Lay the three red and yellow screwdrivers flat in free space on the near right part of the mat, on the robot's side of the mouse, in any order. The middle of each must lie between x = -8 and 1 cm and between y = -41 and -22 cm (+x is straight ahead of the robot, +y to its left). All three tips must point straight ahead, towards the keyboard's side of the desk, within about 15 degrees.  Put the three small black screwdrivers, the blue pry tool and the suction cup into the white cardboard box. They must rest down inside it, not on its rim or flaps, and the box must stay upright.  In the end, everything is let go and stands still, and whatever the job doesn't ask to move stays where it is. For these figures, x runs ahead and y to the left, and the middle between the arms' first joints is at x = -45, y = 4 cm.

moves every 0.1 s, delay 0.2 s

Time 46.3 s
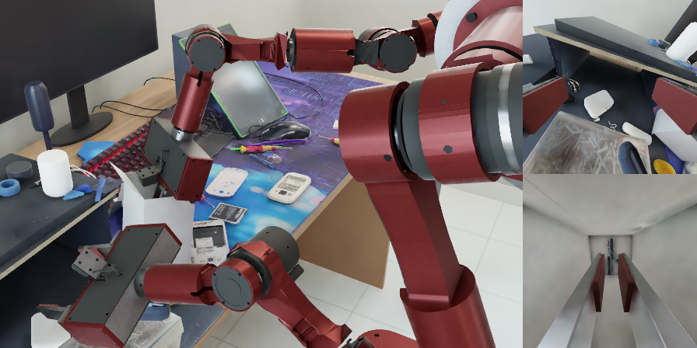C532 R453658466468593483452499588014e552595500 L431646414419538545536472589091e554656353

R504453502
R507444504
R510444505
R515454520500500500506
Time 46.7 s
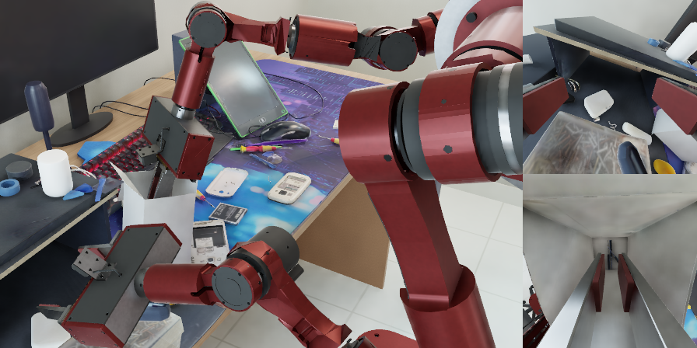C532 R455645467469593483452500588014e552594500 L431646414419538545536472589091e554656353

R520465535500500500506
R522470541502499497500
R521468541505497494500e492488510
R511480524504498496500e495488504
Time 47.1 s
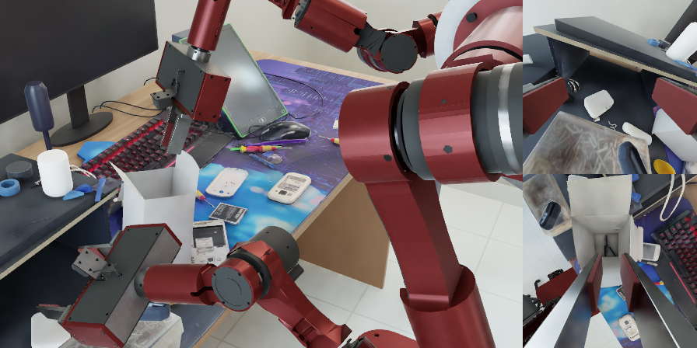C532 R462626476469594483451499587019e552594500 L431646414419538545536472589091e554656353

R502494505
hold
hold
hold
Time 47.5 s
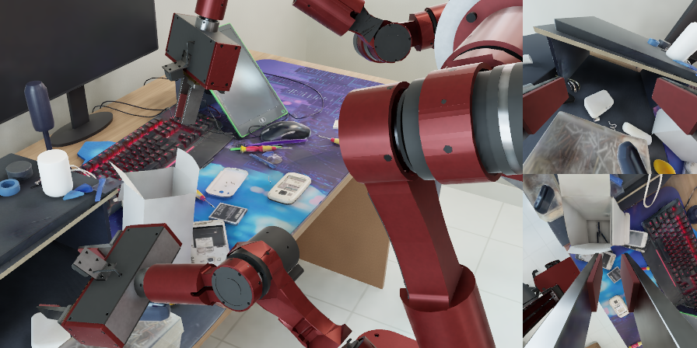C532 R466620485474596487449498586019e550593504 L431646414419538545536472589091e554656353

R501507512e500506506
R504525542501500498500e502521523
R513550579503499495500e506538543
R528571605505498492500e516553558
R547583616507497490500e528561564
R566587610507495488500e541564563
